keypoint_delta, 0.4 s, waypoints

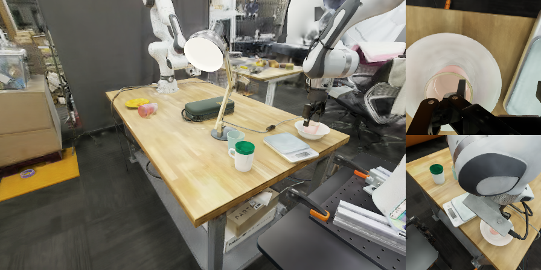R 490 412 829, -1 100 -8, -80 -6 -59, 85. Camera 508, -1 49 87, 100 2 0

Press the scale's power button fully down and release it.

R481500449448497437536501529
